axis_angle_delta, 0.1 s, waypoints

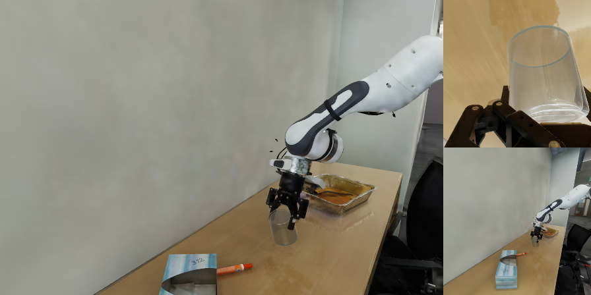R 618 -15 75, 8 35 -93, -94 34 4, 79. Camera 309 771 518, 55 -80 -23, -82 -57 0

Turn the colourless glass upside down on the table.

position: -0.2 0.1 -0.1; rotation: 0.90 -0.44 0.01 13.4; gripper: 3.9
